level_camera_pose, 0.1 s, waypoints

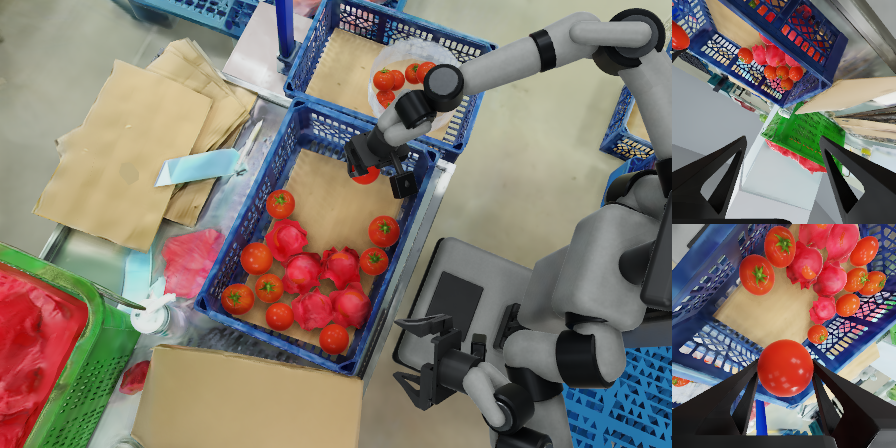R 56 1005 375, -29 95 -15, -85 -32 -42, 61. L 104 897 21, -72 63 30, -1 43 -90, 89. Camera 1448, 0 97 25, 100 0 0
R514751344471595485415468458061 L526724255428563530499543410089

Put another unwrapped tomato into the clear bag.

R526749366471595486414468460059
